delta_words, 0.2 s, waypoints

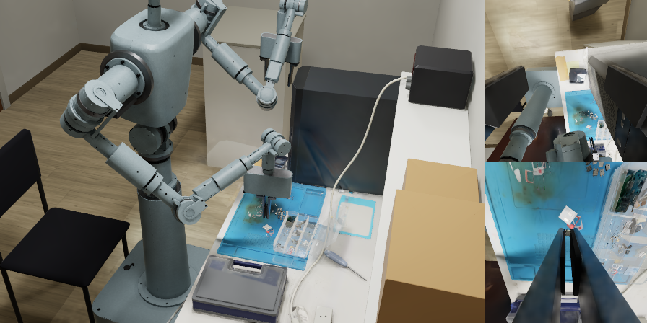R 81 1243 1505, 0 100 0, 97 0 -23, 4. L 139 1002 2033, -3 100 -1, 93 3 -37, 88. Camera 1315, 0 56 83, 100 0 0

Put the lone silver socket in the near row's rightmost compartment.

R right 26 up 1 near 47 cw 4 close 3 L right 0 close 1
